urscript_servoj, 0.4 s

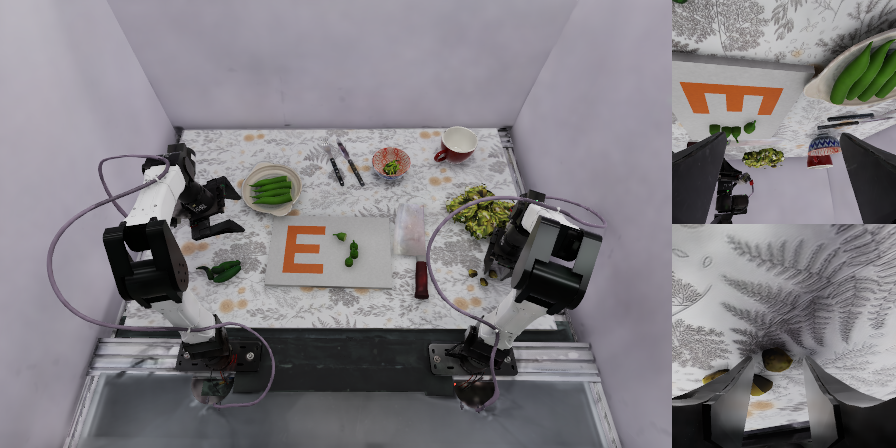R joints -24 97 54 -45 0 2, 228 -403 13, 5 -3 -100, -43 -90 0, 39. L joints 10 96 78 -67 16 -93, 329 284 134, 13 -26 -96, 97 24 7, 92. Camera -198 2 934, 53 2 -85, 2 -100 -2
servoj([-0.4179, 1.6891, 0.9469, -0.7849, 0.0035, 0.0333]) # right
rq_move(149) # right
servoj([0.1800, 1.6722, 1.3605, -1.1737, 0.2843, -1.6257]) # left
rq_move(1) # left

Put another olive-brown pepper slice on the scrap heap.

servoj([-0.4183, 1.6847, 0.9437, -0.7698, 0.0010, 0.0330]) # right
rq_move(205) # right
